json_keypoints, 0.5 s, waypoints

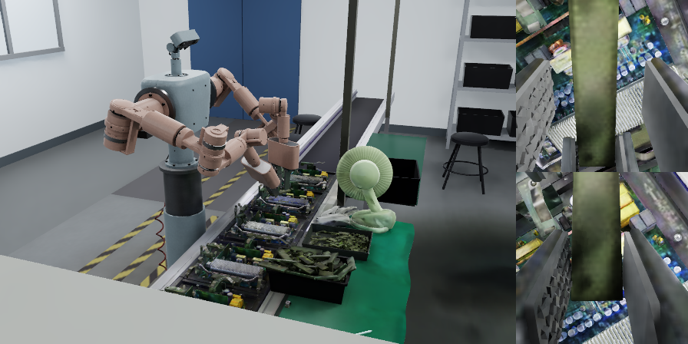R 389 32 153, 21 54 -81, 86 -49 -10, 21. L 413 74 171, 1 0 -100, 87 -49 1, 37. Camera 946 -1677 893, -32 88 -34, 94 34 0
{"right": {"points": [363.4, -33.2, 250.3, 371.2, 42.3, 155.1, 406.8, 21.9, 150.8]}, "left": {"points": [412.7, 74.3, 290.7, 438.2, 60.1, 170.9, 388.7, 88.1, 170.5]}}

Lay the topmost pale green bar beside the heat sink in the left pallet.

{"right": {"points": [361.9, -33.0, 250.0, 377.1, 39.0, 154.2, 401.2, 24.8, 151.5]}, "left": {"points": [406.0, 66.1, 272.1, 419.3, 58.5, 152.2, 394.1, 72.8, 152.0]}}
